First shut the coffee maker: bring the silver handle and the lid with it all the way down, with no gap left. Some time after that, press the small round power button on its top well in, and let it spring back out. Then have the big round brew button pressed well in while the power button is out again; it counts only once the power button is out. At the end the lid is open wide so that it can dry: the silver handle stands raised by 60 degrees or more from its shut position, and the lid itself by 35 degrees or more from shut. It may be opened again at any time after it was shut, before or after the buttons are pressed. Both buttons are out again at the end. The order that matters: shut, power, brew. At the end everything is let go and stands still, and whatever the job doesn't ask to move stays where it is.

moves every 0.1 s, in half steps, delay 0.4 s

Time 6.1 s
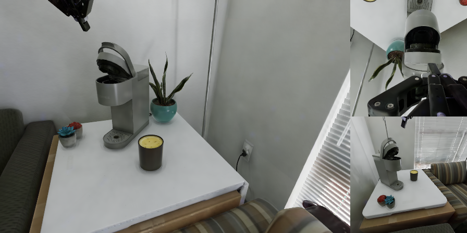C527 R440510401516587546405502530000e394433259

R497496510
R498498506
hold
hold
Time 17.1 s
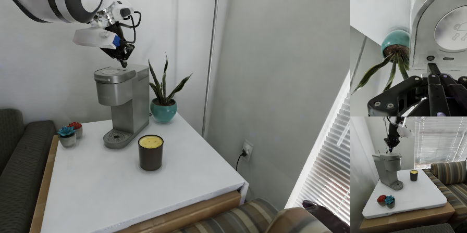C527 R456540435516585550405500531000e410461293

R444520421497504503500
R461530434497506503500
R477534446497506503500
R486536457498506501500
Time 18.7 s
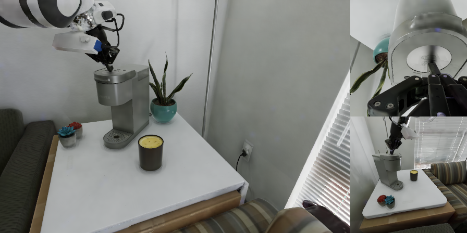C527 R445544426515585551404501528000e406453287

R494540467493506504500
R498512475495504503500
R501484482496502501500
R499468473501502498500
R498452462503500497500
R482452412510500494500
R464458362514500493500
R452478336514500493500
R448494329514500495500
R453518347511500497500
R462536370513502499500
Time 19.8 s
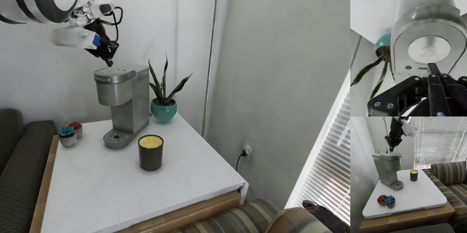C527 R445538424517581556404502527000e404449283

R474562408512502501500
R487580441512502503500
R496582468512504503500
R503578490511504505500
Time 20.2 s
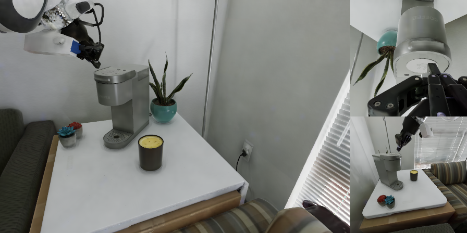C527 R439539407519575563404502526000e401441274

R509562513509504504500
R511544530507504504500
R515522537505504503500
R517510539505504503500
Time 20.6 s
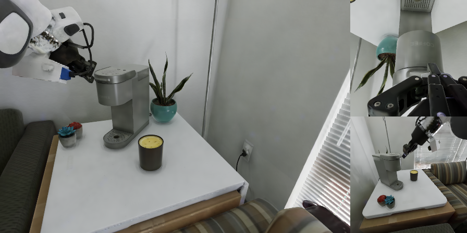C527 R438552401519571568404500526000e402443276

R513502528
R509500515
R503500505
hold
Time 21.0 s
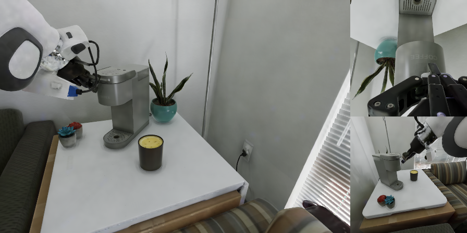C527 R439556405518570569404499527000e405448281

R499500496
R500500494
R499492496
R501482498
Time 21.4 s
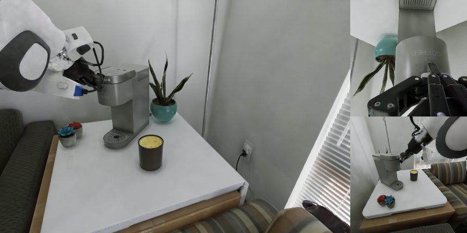C527 R440556408519569570404499527000e406449283

R502470501498500501500
R502458501496500499500
R501450498492500500500
R499444498487500501500
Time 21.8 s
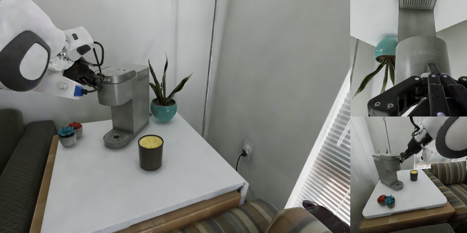C527 R440556408519569570404498528000e406449283

R498438499483500502500
R498430506481500501500
R503422513479500503500
R504428518474500504500
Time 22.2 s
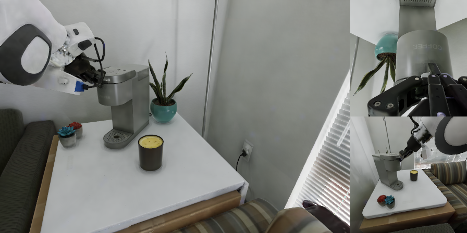C527 R441554408519571568404499528000e405448281

R503432513472500503500
R503432513474500504500
R503428519476500504500
R504428524479500503500
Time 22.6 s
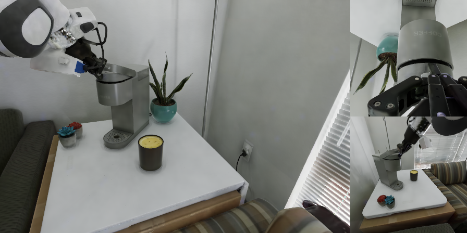C527 R441545411518578560404501528000e403445278

R506428531478500505500
R507432535480500505500
R509438546480500505500
R510444556482500506500
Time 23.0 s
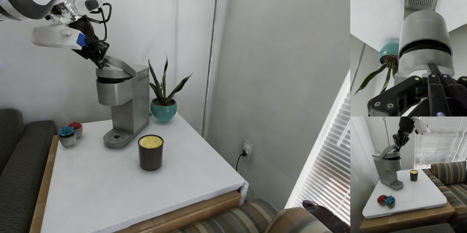C527 R443536413517585550404503528000e402443276

R508456562484500506500
R510466565484500506500
R505480553488500505500
R502490540493500504500
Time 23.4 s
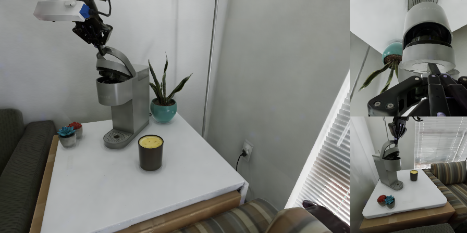C527 R445526416516590541404504529000e403445279

R497500528
R493504517
R491504510
R490506508
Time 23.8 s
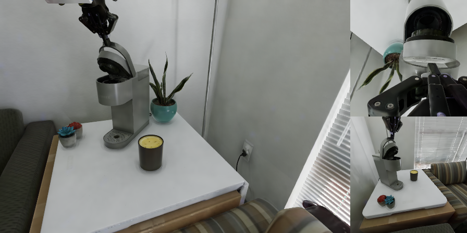C527 R447521422514592536405504530000e404450284

R490506508
R490506506
R493506504
R493506502
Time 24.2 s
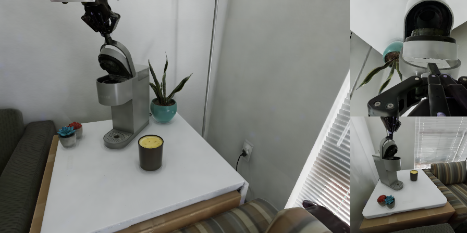C527 R447521424514593535405503530000e405452286

R496508501
R498508499
R499508498
R499508498
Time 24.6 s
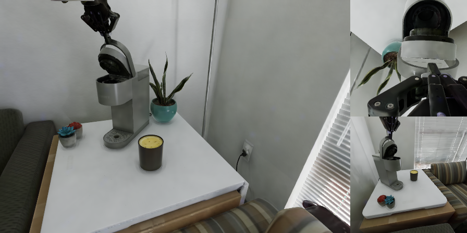C527 R446521425514593535404503529000e405452287

R497498495
R494486490
R492468483
R492450475
R492430467500500500540
R490416458500500500540
R488414451499500502540
R487416449499500502540
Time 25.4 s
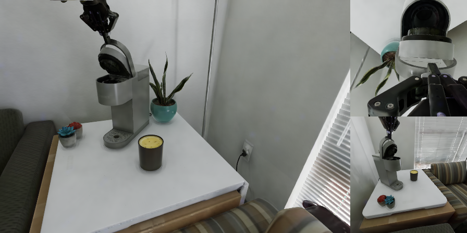C527 R445520425514593535404503529000e404452286

R487434453499500502540
R490450458499500502540
R491470463499500504540
R492482467499500504540
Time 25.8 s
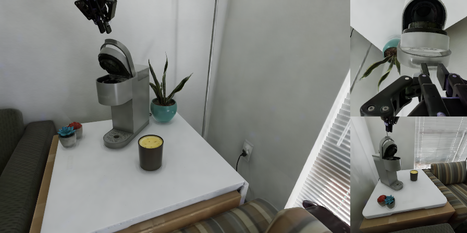C527 R444508422515592535404504529033e403449284

R494490469499500504533
R496490470497500503524
R496490470497500503516
R495490472499500504507
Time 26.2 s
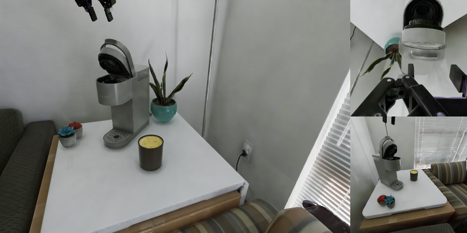C527 R444504421515592536404504529068e402447282

R497490472
R496496474
R497502481
R496506491
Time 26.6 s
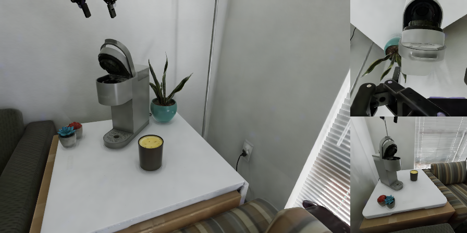C527 R444503420514592535405503530088e402446281

R498506499
R501504504
R502502507
R504500509
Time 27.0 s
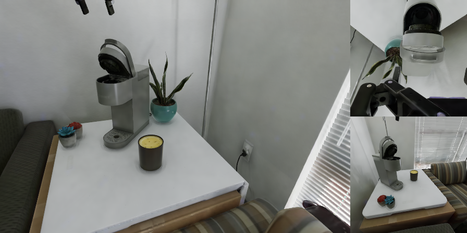C527 R443503417513593535405502530088e402445279

R504498509
R504498509
R502498509
R502498509
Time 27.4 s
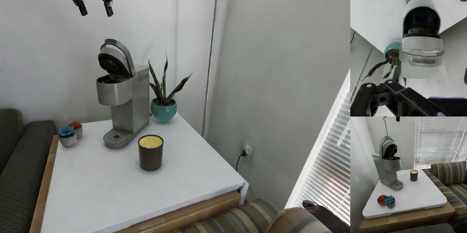C527 R443503416513593534404503529088e402444278

R502500509
R502500507
R502500507
R500502506
R501502504
R501502504
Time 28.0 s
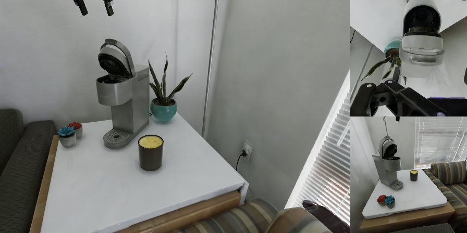C527 R443503417513593535404503529088e402444278

R501500504
hold
hold
hold
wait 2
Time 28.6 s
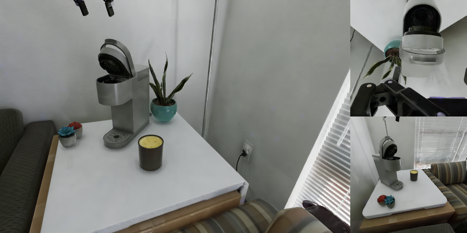C527 R443503418513593535404503529088e402445279

hold
hold
hold
hold
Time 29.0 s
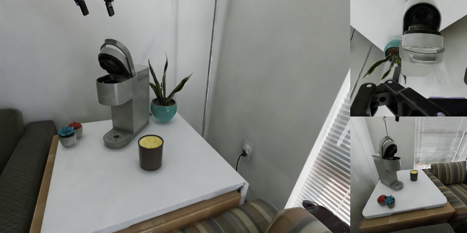C527 R443503418513593535404502529088e402445279

hold
hold
hold
hold
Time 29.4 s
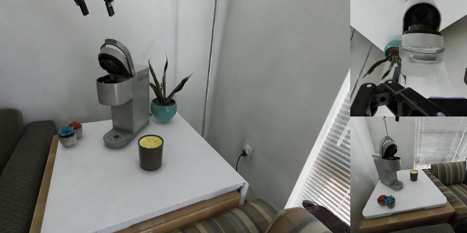C527 R443503418513593535404502529088e402445279

hold
hold
hold
hold
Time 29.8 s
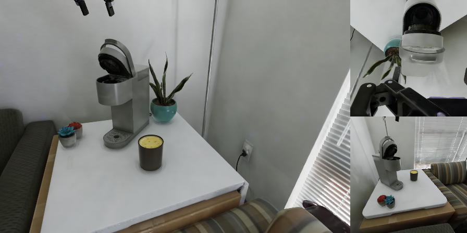C527 R443503418513593535404502529088e402445279

done
